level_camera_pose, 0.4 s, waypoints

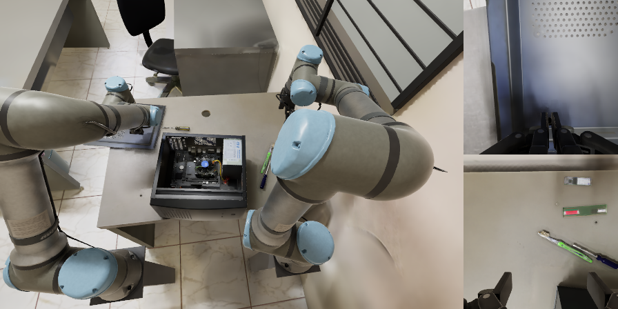R 272 734 617, 0 100 0, 12 0 -99, 88. L -397 927 645, 0 100 1, 5 -1 100, 7. Camera 980, 6 87 50, 100 -6 0
R568683404500600500512500401088 L401732411500600501505499600007

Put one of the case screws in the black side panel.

R568684404 L401733412500600500505500600000
